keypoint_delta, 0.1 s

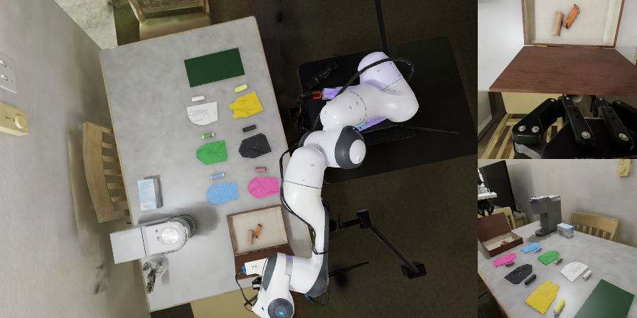R 114 1221 -317, 0 100 1, 98 0 20, 28. Camera 1414, 0 99 10, 100 0 0

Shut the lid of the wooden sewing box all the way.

R499498497503500501494500499
